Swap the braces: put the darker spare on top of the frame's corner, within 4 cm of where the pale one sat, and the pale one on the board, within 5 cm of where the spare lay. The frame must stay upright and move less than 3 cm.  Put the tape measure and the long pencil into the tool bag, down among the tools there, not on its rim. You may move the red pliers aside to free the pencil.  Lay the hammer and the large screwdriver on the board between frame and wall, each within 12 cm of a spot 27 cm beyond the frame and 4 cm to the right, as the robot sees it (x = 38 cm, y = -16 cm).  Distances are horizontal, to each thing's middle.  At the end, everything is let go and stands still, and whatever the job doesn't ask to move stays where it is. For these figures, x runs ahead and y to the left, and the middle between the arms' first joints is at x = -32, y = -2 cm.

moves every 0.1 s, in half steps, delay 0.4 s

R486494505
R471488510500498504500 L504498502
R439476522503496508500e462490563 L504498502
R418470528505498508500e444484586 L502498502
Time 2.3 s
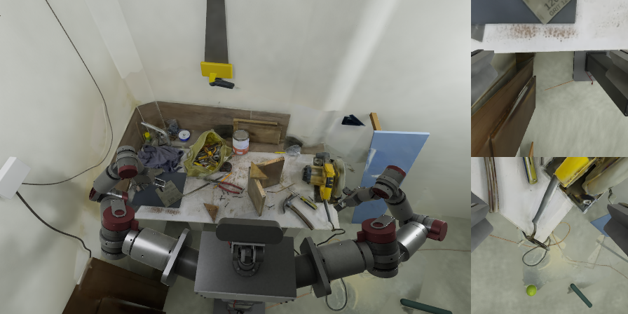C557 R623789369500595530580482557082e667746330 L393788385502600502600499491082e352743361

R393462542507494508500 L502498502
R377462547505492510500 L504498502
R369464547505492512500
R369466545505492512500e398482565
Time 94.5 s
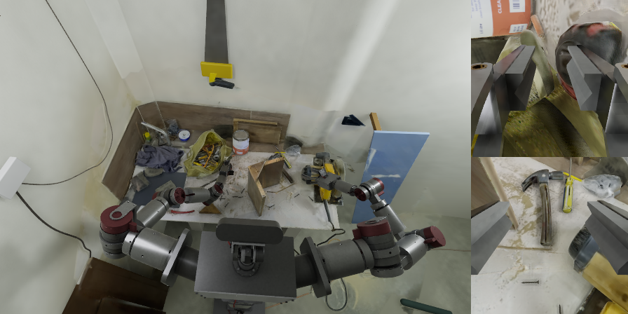C557 R593806418461565565586500552059e668757311 L483848459513560579488580441026e430753361

L516502493
L516502493
L516502493
L512502495
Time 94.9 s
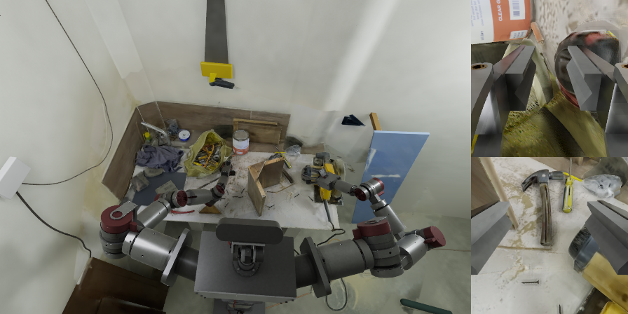C557 R593806418461565565586500552059e668757311 L486848458513560579488580441026e432754359

L508500497
L506498498
L504498500
hold
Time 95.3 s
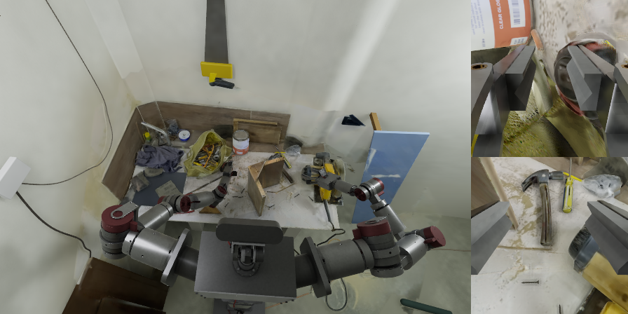C557 R593806418461565565586500552059e668757311 L488848457513560579488580441026e436756354

hold
hold
hold
hold
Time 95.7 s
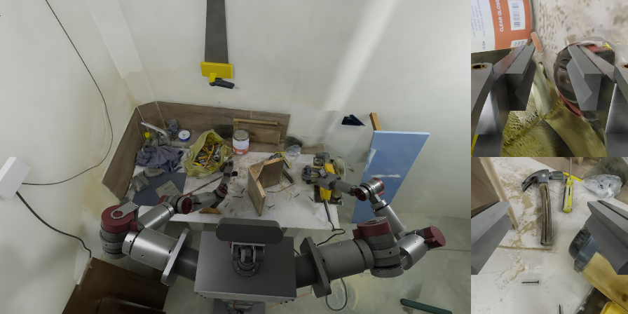C557 R593806418461565565586500552059e668757311 L489848457513560579488580441026e437757353

hold
L498498500500500500490
L496496502500500500490
L492496505502502500493
L487494511
L481494517
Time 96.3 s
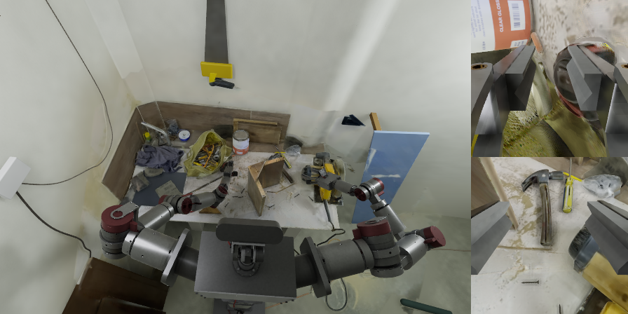C557 R593806418461565565586500552059e668757311 L490847457513560579488580441025e437756353

L481496519502502500500
L485498515
L485500513
L491500509
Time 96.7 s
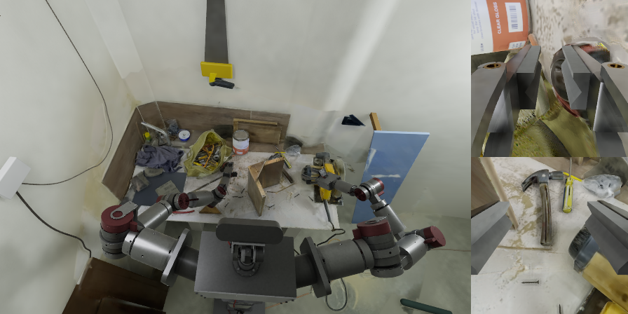C557 R593806418461565565586500552059e668757311 L488848457515560579487580441017e433755357

L496500504
L500500502502500500512
L500500500502500500512
L500500500500500500508
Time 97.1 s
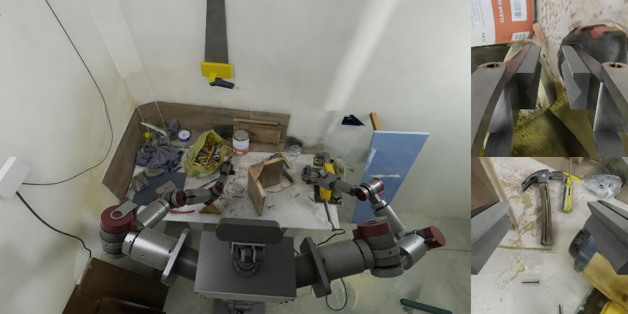C557 R593806418461565565586500552059e668757311 L485848459515559579487580442017e431755360

hold
hold
hold
hold
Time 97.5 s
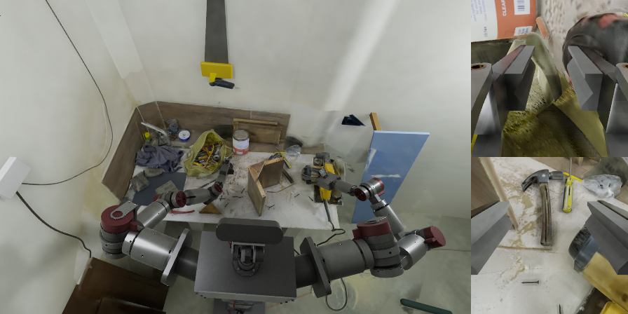C557 R593806418461565565586500552059e668757311 L484847461515558580487581443027e430755359

hold
hold
hold
L500500500500500500510
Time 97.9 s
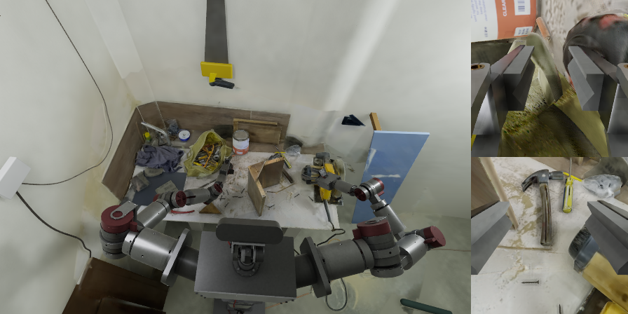C557 R593806418461565565586500552059e668757311 L484847461515558580487581443028e430755359

L500500500500500500510
L500500500500500500507
hold
hold
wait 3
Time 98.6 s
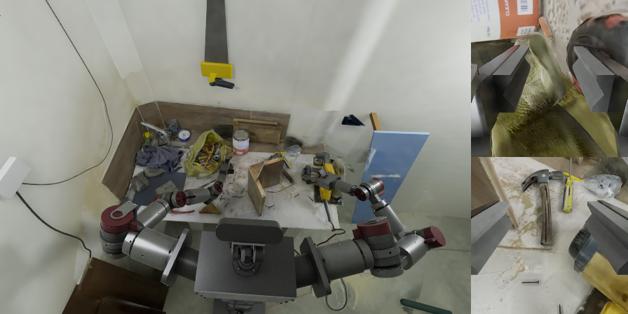C557 R593806418461565565586500552059e668757311 L484847462515558580487581444036e430755359

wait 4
L502502500
L502504498
L506504496500504500500
L510504497
L512504497500506500500
L518504493498510498500e491494513
L500500500500500500500
L500500500500500500500
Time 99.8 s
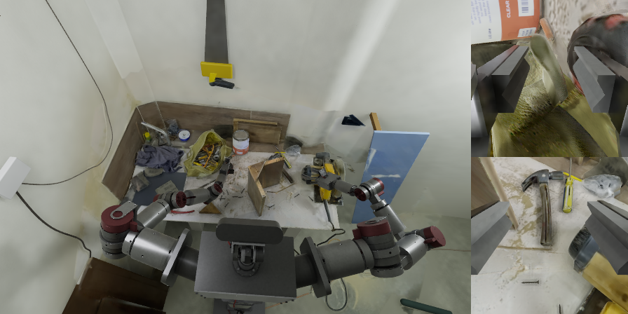C557 R593806418461565565586500552059e668757311 L485847462515557580486582444037e430756359

L497512490
L492502499
L494500502e494498506
hold
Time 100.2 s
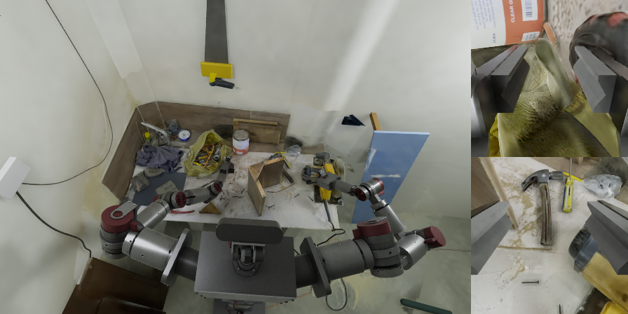C557 R593806418461565565586500552059e668757311 L486846462518557580485582445038e430756359

hold
hold
hold
L502502498
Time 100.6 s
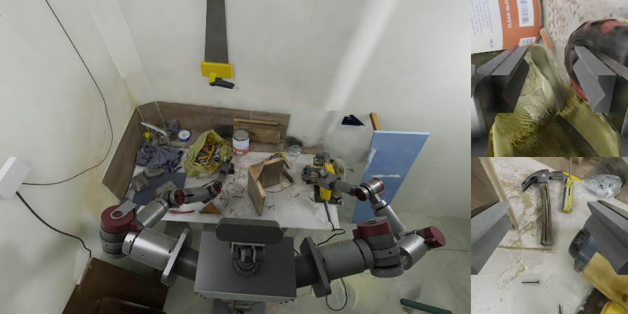C557 R593806418461565565586500552059e668757311 L487847461519558579485582444038e429755361

L504502498
L506502498500502500500
L510502495
L512502495500504500500
L516502495498506500500
L514502495498506500500
L516502495
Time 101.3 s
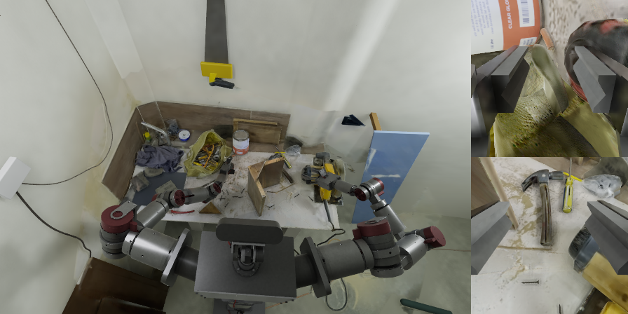C557 R593806418461565565586500552059e668757311 L487847461519557580485582445038e429755360

L516502497500506500500
L518502493500506500500
L512502495500504500500
L512502495500504500500
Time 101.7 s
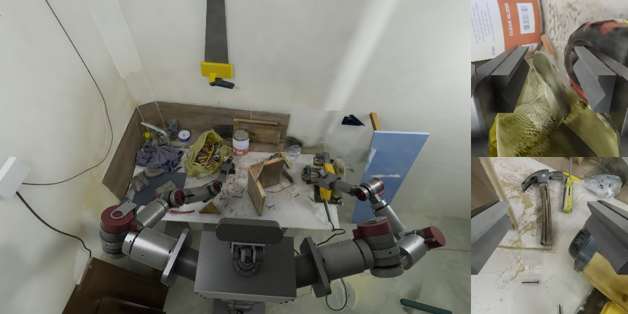C557 R593806418461565565586500552059e668757311 L489847461521558579482582445038e429755360

L510502495
L508502495
L504502496e497494508
L502502498e495494510
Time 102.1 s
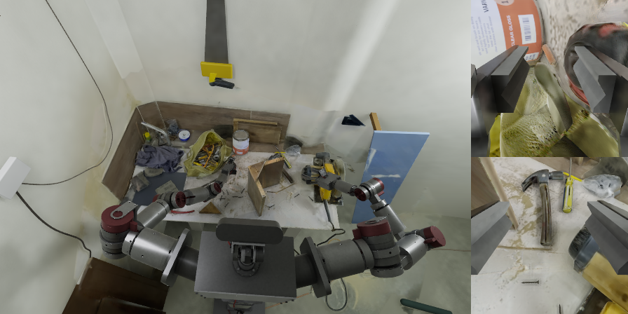C557 R593806418461565565586500552059e668757311 L491847461524557578481582446038e430756359

hold
hold
hold
hold
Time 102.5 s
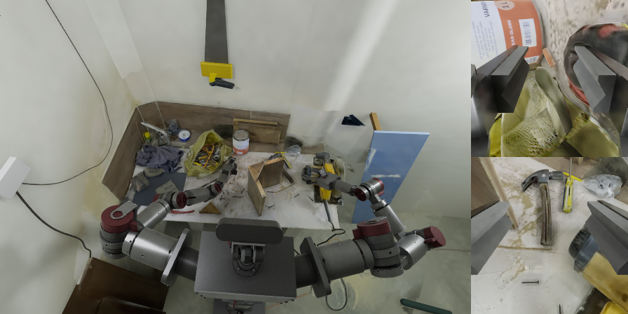C557 R593806418461565565586500552059e668757311 L492847461524557578480582446038e431756358

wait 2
L502502498
hold
Le490500505
Le490500505
Le490500505
